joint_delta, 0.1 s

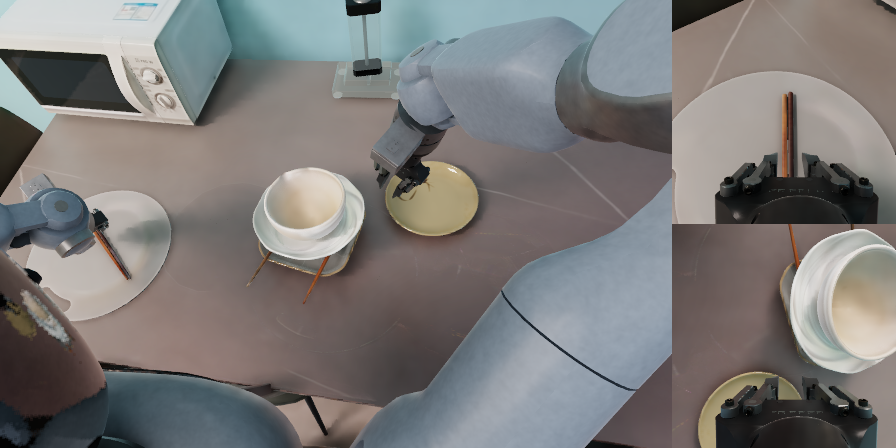R joints -103 -58 52 98 23 21 -33, 513 -192 179, 18 22 -96, 54 79 28, 25. L joints 131 27 -70 -107 -146 -17 -59, 493 446 55, 40 40 -82, 71 -71 0, 27. Camera 9 -211 858, 53 13 -84, 7 -99 -11

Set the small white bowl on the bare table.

R457402572437548569412501 L500500500500500500500501
